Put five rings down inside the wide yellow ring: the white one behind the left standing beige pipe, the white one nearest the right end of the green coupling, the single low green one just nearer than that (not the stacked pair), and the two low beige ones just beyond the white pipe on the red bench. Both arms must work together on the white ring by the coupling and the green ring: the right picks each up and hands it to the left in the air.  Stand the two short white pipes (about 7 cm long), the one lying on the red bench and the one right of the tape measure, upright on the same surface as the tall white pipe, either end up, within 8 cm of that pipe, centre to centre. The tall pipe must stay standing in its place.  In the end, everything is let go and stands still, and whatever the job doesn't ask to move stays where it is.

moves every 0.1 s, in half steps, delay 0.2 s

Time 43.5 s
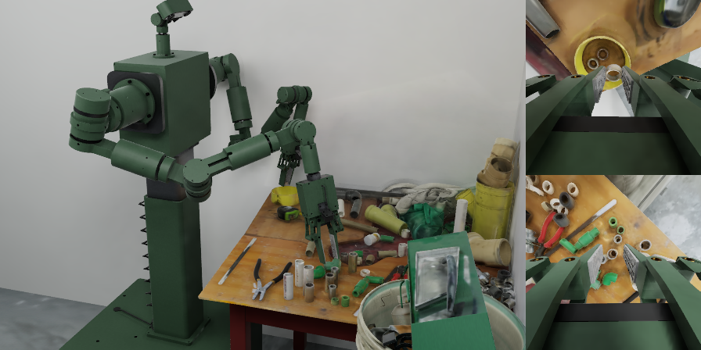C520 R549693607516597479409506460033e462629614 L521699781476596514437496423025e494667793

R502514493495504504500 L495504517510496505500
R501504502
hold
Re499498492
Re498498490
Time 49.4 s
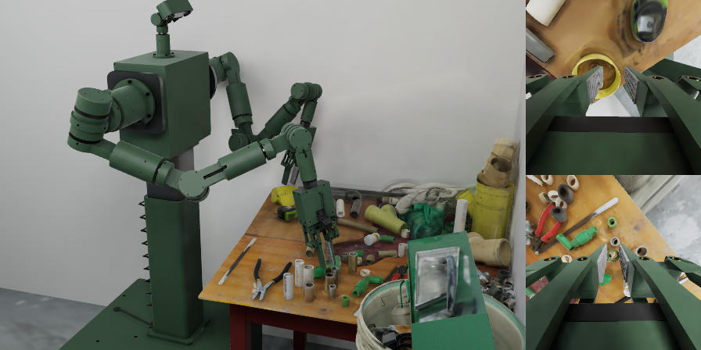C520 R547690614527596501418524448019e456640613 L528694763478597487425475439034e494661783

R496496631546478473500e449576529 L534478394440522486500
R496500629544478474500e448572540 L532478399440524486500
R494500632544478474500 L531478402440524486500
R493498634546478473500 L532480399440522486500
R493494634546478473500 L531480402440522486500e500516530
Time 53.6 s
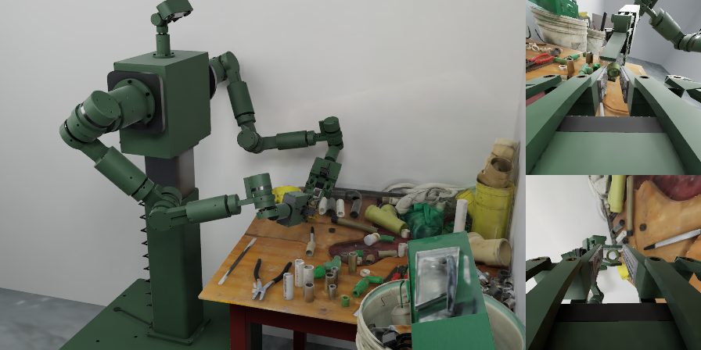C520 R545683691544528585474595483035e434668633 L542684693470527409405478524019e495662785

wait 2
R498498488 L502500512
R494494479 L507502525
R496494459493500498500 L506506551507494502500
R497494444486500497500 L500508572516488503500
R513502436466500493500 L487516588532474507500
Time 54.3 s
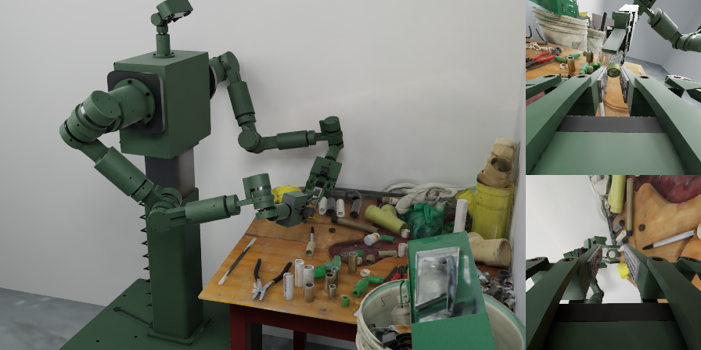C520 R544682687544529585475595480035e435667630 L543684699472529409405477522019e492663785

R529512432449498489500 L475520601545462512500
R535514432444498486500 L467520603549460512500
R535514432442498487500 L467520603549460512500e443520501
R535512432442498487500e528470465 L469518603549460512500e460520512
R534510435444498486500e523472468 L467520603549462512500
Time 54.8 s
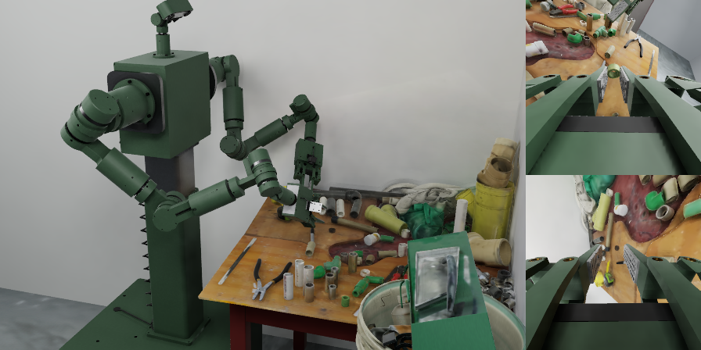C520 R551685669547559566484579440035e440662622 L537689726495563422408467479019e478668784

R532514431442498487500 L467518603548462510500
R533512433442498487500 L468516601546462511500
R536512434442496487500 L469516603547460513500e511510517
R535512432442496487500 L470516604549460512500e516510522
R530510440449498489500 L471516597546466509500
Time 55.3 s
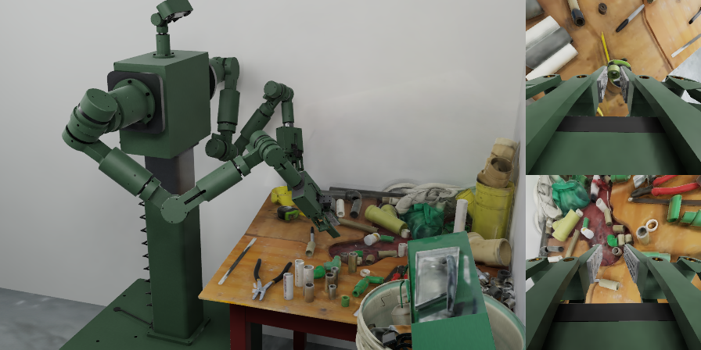C520 R560689650555579527494536407035e446655616 L528695755508592461430478433019e473671785

R526510448454498491500e507486485 L472514589541468508500
R519508463468498493500e506488481 L482510562530478506500
R512504474481500494500 L490506538518486504500
R506502487491500499500 L494502519510492503500
hold
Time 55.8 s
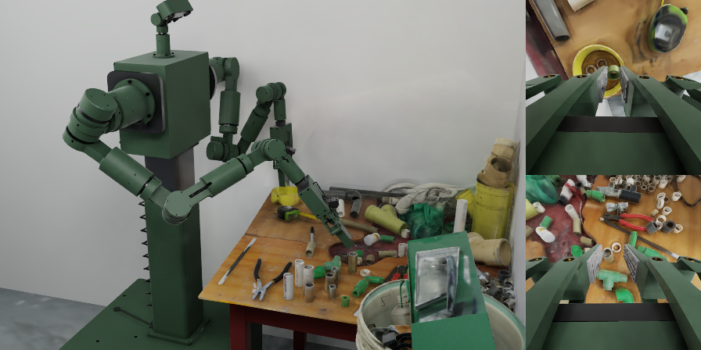C520 R566691638562578499498500400035e448652615 L522698776506600496450499413019e476672788

hold
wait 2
R513512506 L502502499
R526524512500502500500 L502504499501500502500
R541538519501504502500 L500508500502500506500
R556552525501504502500 L502510499502498506500
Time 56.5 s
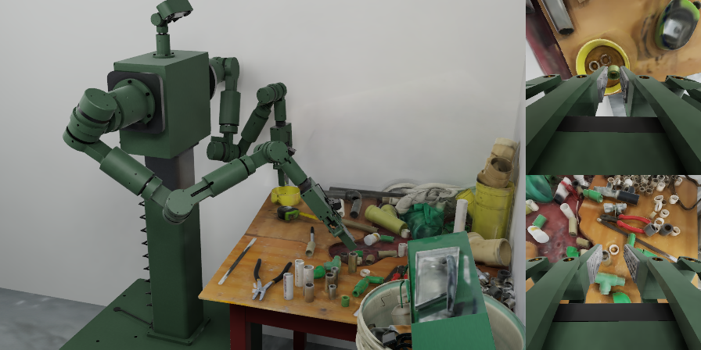C520 R569694638562579498497500400035e450651617 L522699776505600497451500413019e476672788

R542552517 L502514499502498506500
R524548506 L502518499504500505500
R513544502 L503520501
R508538499 L501520502
R506530500 L500520500e484502497
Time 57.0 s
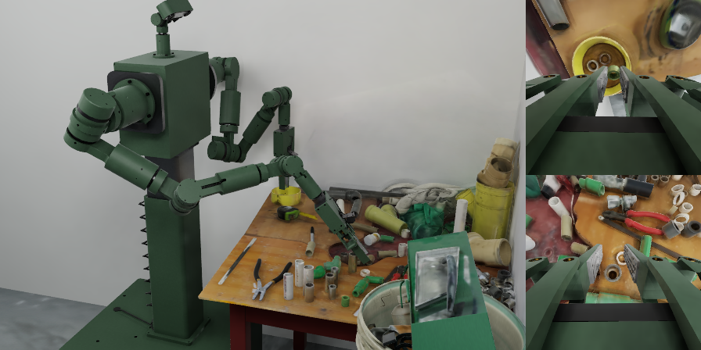C520 R579707642561579497495500400035e454647624 L522703776501600500452500412019e476672788

R504522501 L500520500e484502497
R502512499 L498520501
L498520501
R510502503 L498518501
R521502505 L500516500
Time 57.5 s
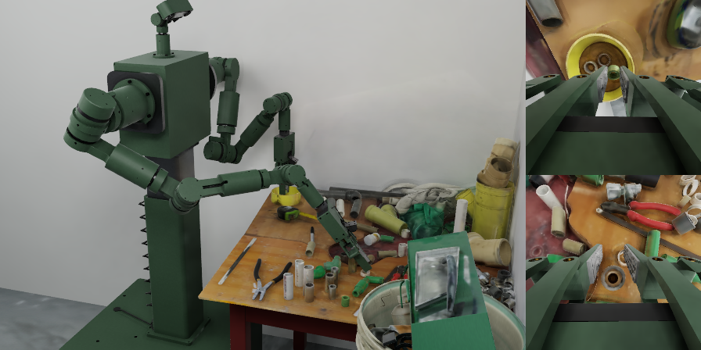C520 R580712642561579497495500400035e455646627 L522708776501600500452500412019e472673790

R525500506 L500514500
R525500506 L500512500
R523500505 L500508500
R520500503 L498506501
R510498503 L500506500
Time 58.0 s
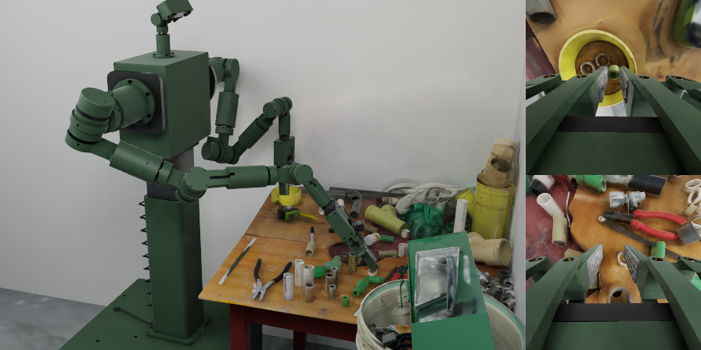C520 R587712643561579497495500400035e458641631 L522711776501600500452500412019e470674791

R501496502 L500506500
R494490494 L500506500
R488484485 L500508500
R486492473 L500508500
R483500466 L500506500
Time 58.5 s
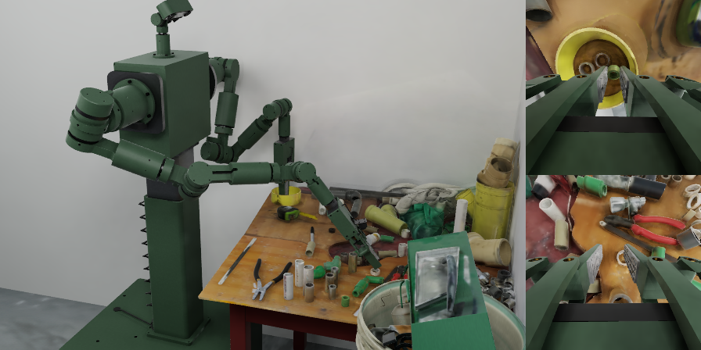C520 R587710642561579497495500400035e459639631 L522713776501600500452500412019e469675792

R490502478 Le507502508
R498500494e503494490 Le507502508
Re504492494
hold
hold
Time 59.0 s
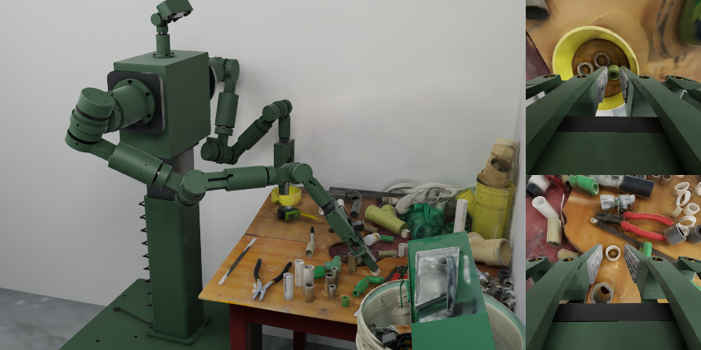C520 R585709638561579497495500400035e457642626 L522713776501600500452500412019e469675793

hold
hold
hold
R504508501500498506500
R507514502500496511500
R509512501
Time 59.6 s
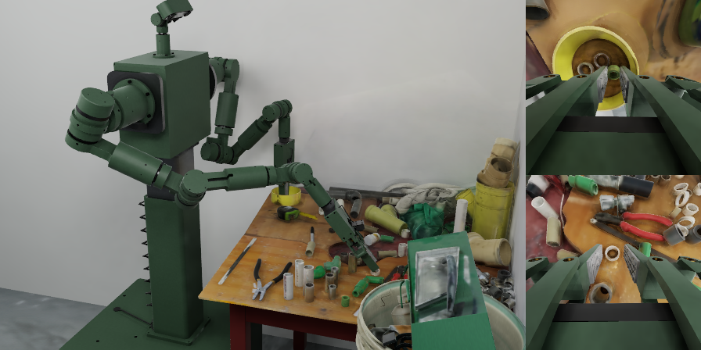C520 R585711638559581497496500400035e458641627 L522713776501600500452500412019e469675793

R506516500
R503510501
hold
hold
hold
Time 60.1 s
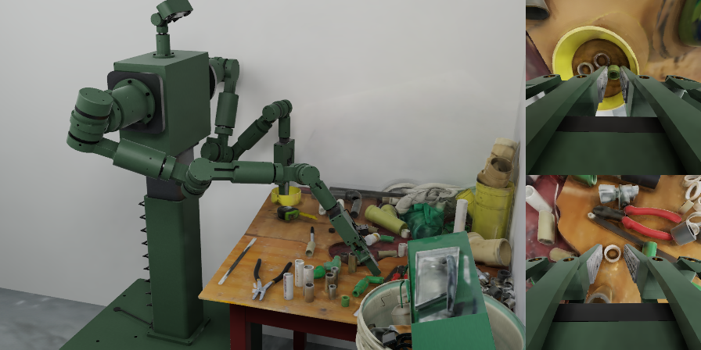C520 R586713638557582498497500400035e461636632 L522713776501600500452500412019e469675793

R500500500500500500484 L500500500501498502514
R500500500500500500484 L500500500501498502510
R500500500500500500489 L500500500500500500508
R500500500500500500494
R500500500500500500494
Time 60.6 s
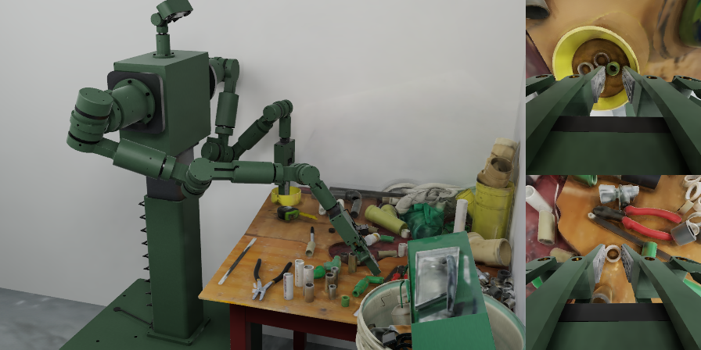C520 R586713638557582498497499400026e461636631 L522713776500600500452500412028e469675793

R500500500500500500494
R497488499500500500504 L500484500
R496476499 L500468500
R492458501 L502444499
R489444500 L502424499
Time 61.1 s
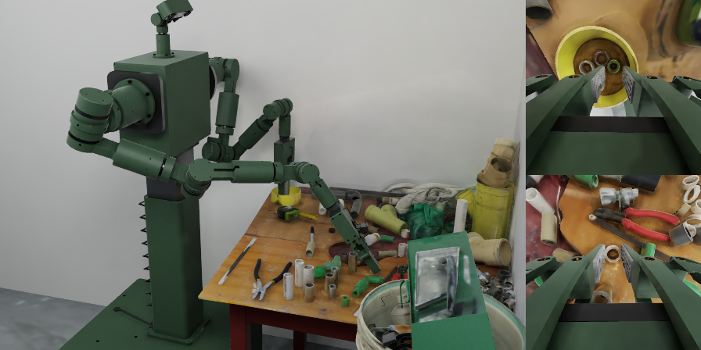C520 R586711638557582498497499400026e461637629 L522710776500600500452500412028e472674791

R476438521518502502500 L518430455480510492500
R461432546536502506500 L530438417463520486500
R451450564550504510500 L531456397456526484500
R443468578561506510500 L535470385451528482500
R439480579562504512500 L532476389451528482500
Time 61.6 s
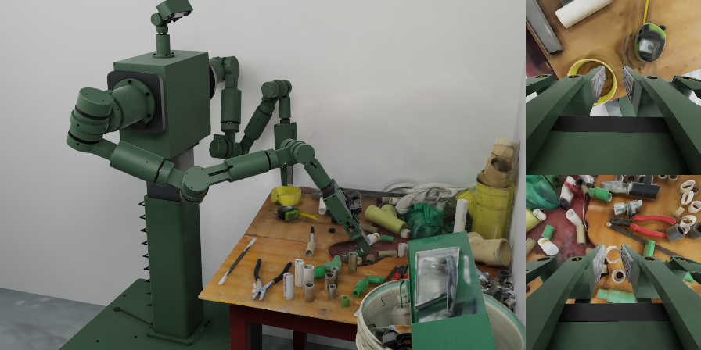C520 R577695648553583517495523403026e458641620 L527693761507597477440485421028e477670784

R440488581562504512500 L532476389448530480500e478516523
R440484581564506511500 L531476391448530480500e481520535
R439484579562506514500 L530478396453528481500
R438480582562506514500 L532478393451528482500
R438476582564504513500 L530478396451530482500e500514536
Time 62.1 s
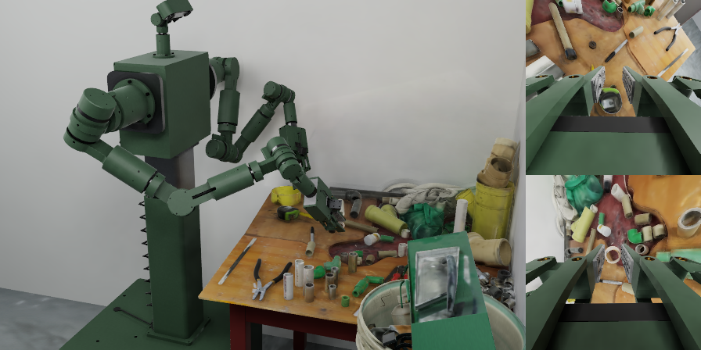C520 R560690671546564561485573434026e447654617 L537686729510572431417468454028e473672787

R444478573557504511500 L527482410458526483500e514512538
R448478568553504511500 L523484417460524485500
R463486550539502509500 L517488441471518489500
R479494529523502505500 L511492466483510493500
R490498514511502502500 L507496483492504496500
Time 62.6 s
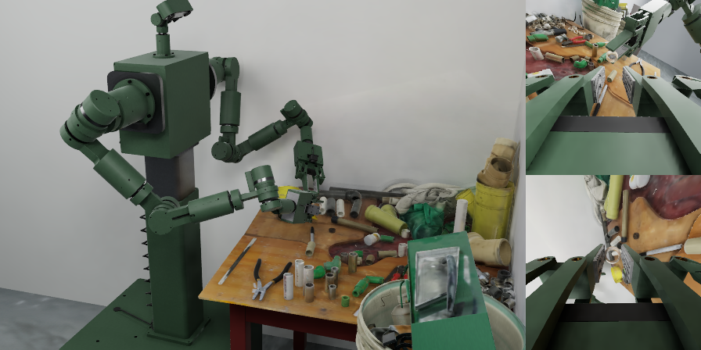C520 R546684690544531584475594478026e435666622 L543680705499538408405471489028e474674793

R497500503
hold
hold
L496506489502502499513
L494514477502504499513
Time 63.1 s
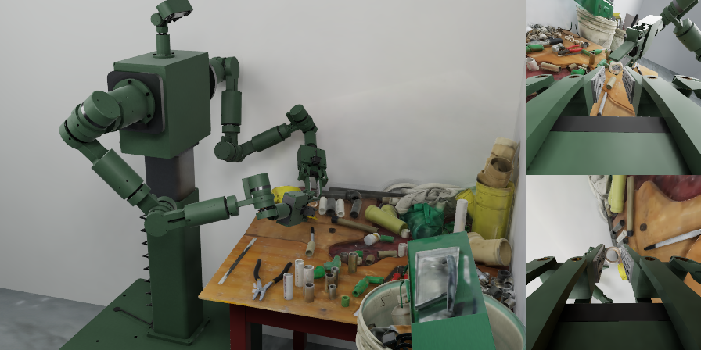C520 R545683691544527585474595483026e432668625 L544680703498535406404472491028e476673793

L494516470502504499510
L493516469504504499500
L495510474
L500504481
L500502483e505502507
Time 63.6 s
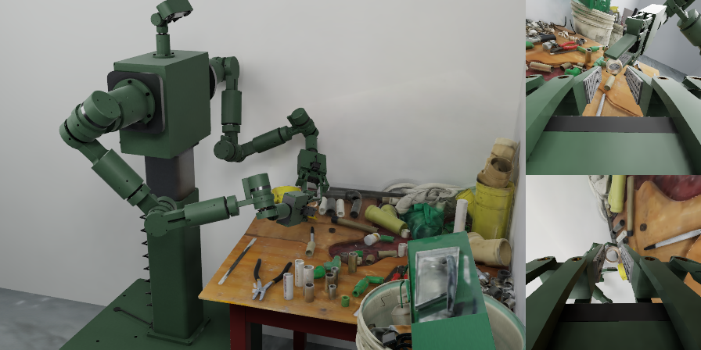C520 R545683691544527585474595483026e432668625 L543683696496538407404473493039e476673791

L500502483e505504509
L499504492
hold
hold
hold
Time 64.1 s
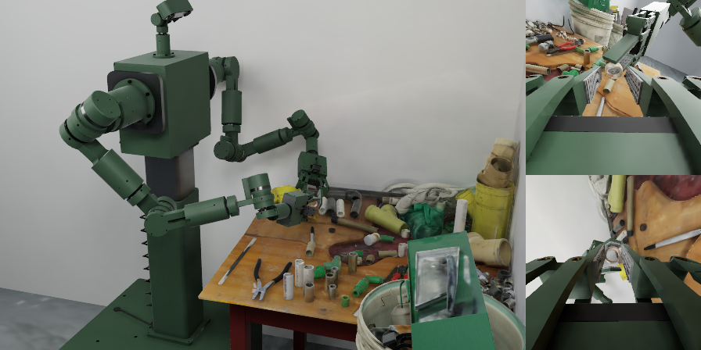C520 R545683691544527585474595483026e432668625 L543684693496537407404473494039e477673791

L500500500500500500480
L500500500500500500480
L500500500500500500486
L500500500500500500494
L500500500500500500494
L500500500500500500494
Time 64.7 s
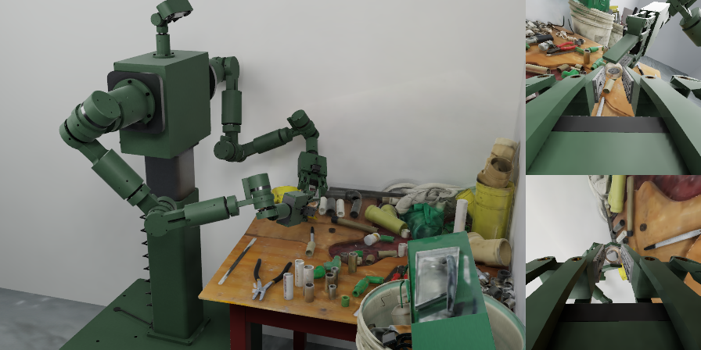C520 R545683691544527585474595483026e432668625 L543684693496537407404473494026e477673791

L500500500500500500504
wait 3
R500500500500500500515
R500500500500500500515
R500500500500500500513
R500500500500500500505
hold
hold
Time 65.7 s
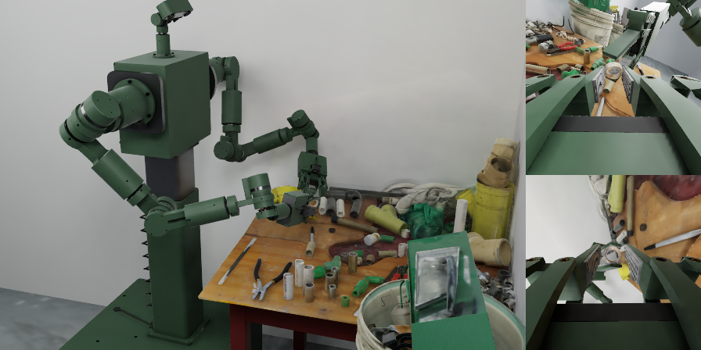C520 R545683691544527585474595483039e432668624 L543684693496537407404473494026e477673792

hold
R500500494 L498500513
R498498488 L499498528
R498496484 L494502553507492508500
R499496479 L488504572516484515500
R494494472 L480510581528474524500
R488492466 L474514588537464531500
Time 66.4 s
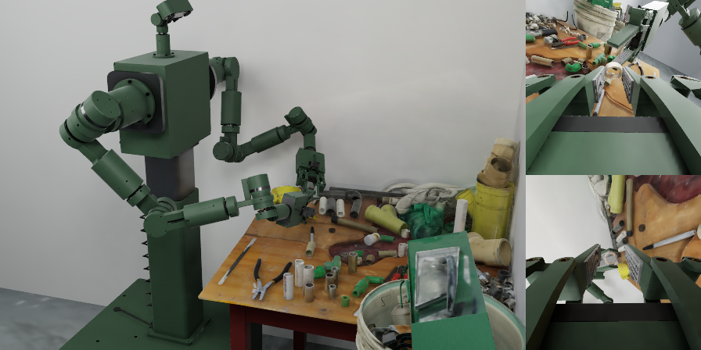C520 R545683688544527585474595483039e431668623 L541684704499543410406467486026e474674793

R468494471 L472514587539458533500
R450494480 L472514587539458531500e490498489
R441494483 L473512584536458529500e502500495
R434494483 L473514590539456526500
R434494483 L472512589537454525500
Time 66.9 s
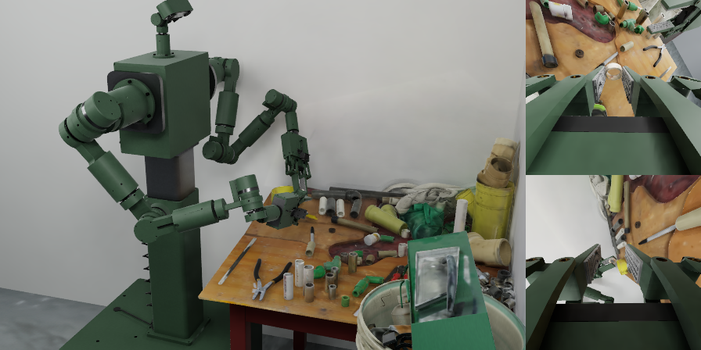C520 R534680682544527585474595483039e424672620 L534689729511575435435456438026e469673789

R434494483 L472512587535452526500
R435494485 L472512587532450525500
R433494486 L471512591533448522500e519494495
R440494486 L471512589532448523500e519498500
R448496487 L473512590529448521500
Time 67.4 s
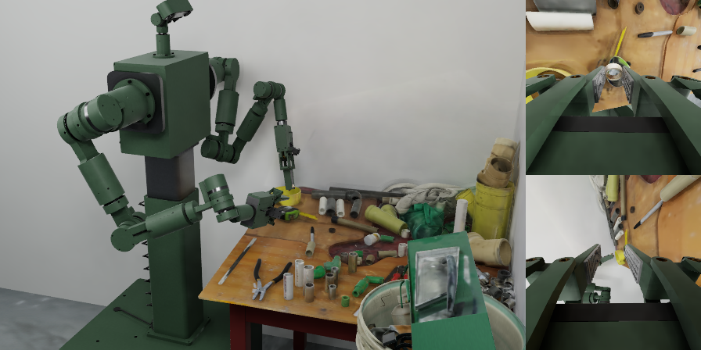C520 R516678677544527585474595483039e409677618 L525694755512595472484474405026e471671783

R458498490 L473512584526450518500
R465498491 L475512577523452517500
R476498494 L481508554516466514500
R486498497 L489504534510478509500
R493498498 L495502517503488503500
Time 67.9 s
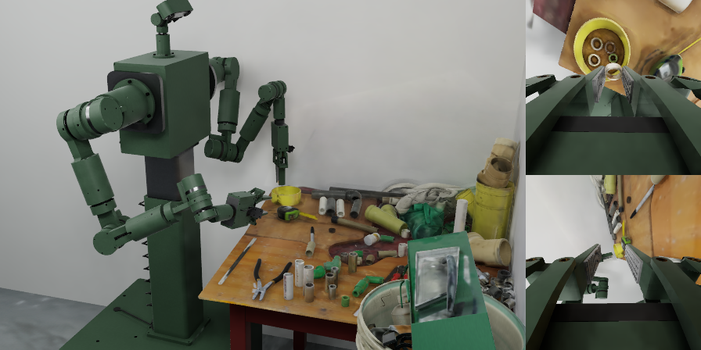C520 R505677675544527585474595483039e399679618 L518697777501600498529498404026e474670783

hold
hold
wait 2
L500516500498502507500
L500532500497504514500
L500544500497502510500
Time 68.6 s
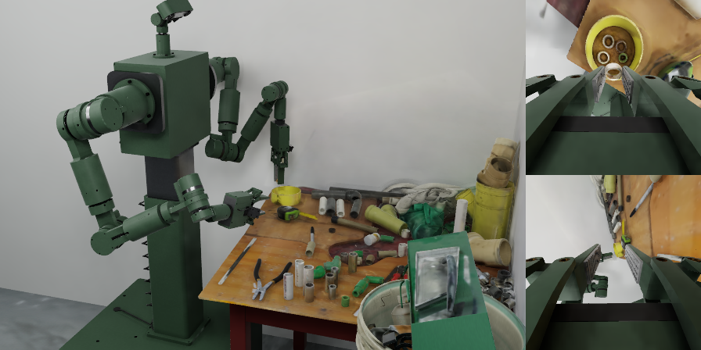C520 R504677675544527585474595483039e398679617 L518699779497600499534500406026e474670783

L500554500
L496546501
L496534501
L498526501
L497518503
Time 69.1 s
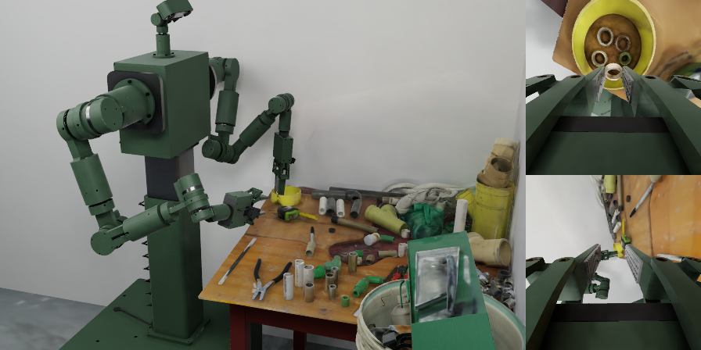C520 R504677675544527585474595483039e398679617 L518710778493600497533500406026e469672786

L498508501
hold
hold
hold
L500500500500500500514
L500500500500500500510
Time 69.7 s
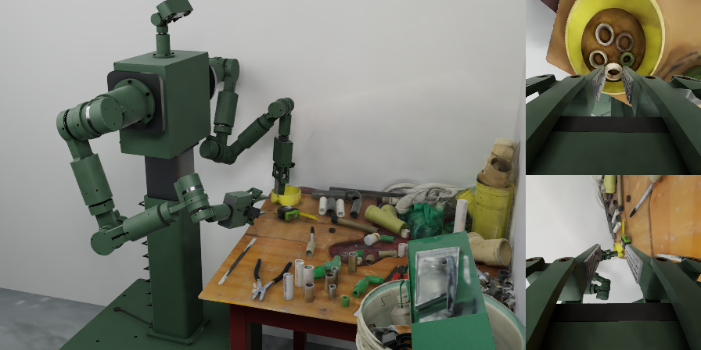C520 R504677675544527585474595483039e398679617 L517712779493600497533500406026e467673788

L500500500500500500507
hold
hold
hold
L500484500
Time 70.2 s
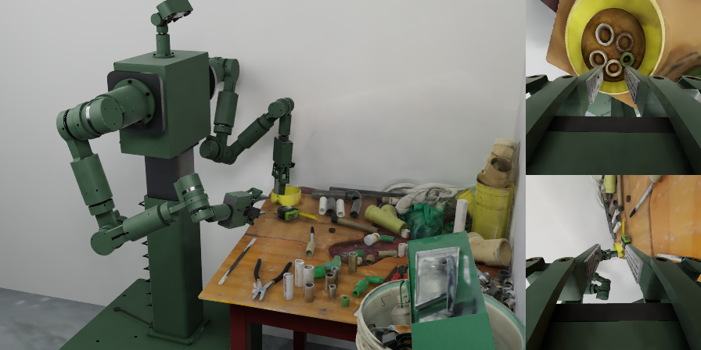C520 R504677675544527585474595483039e398679617 L517712779493600497533500406035e469672787

L500468500
L504440499
L504416499
L535426473
L563442450
L553464458
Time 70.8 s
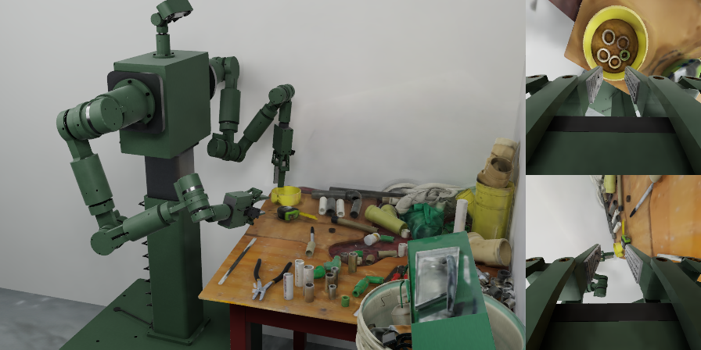C520 R504677675544527585474595483039e398679617 L520697777493600498533500406035e478668781

L536482470
L516492486
L503498497
hold
hold
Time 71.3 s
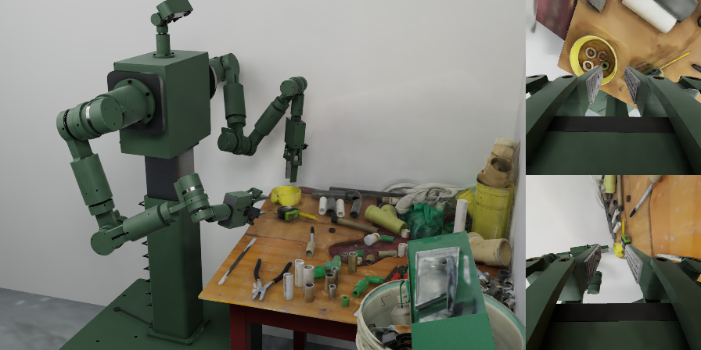C520 R504677675544527585474595483039e398679617 L528692770493600497533500406035e486661776

hold
hold
hold
hold
hold
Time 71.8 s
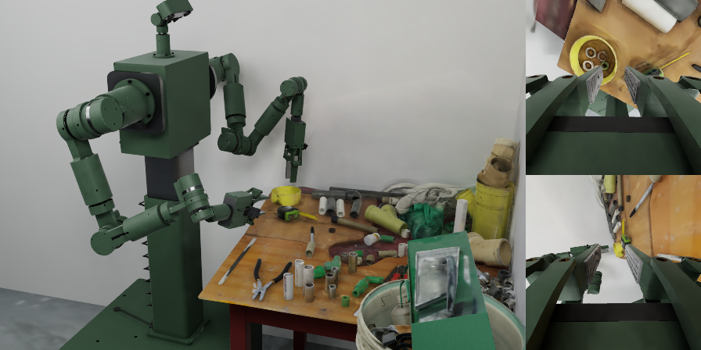C520 R504677675544527585474595483039e398679617 L528692770493600497533500406035e486661776

hold
hold
hold
hold
hold
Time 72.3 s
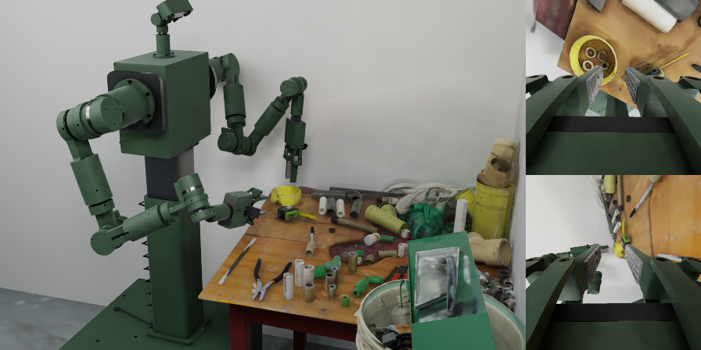C520 R504677675544527585474595483039e398679617 L528692770493600497533500406035e486661776

done
